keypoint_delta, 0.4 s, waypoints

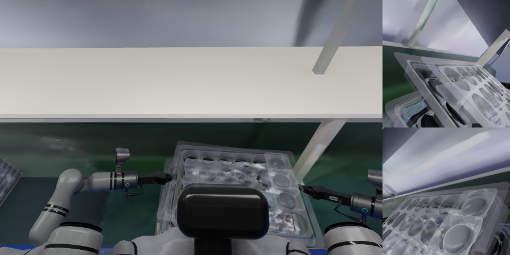R 370 616 296, -72 44 53, 69 55 47, 0. L -68 620 342, 92 32 24, 39 -63 -67, 0. Camera 838, -1 72 69, 100 1 0

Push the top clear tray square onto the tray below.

R494499503497498496496498496 L499498508502498494503499495
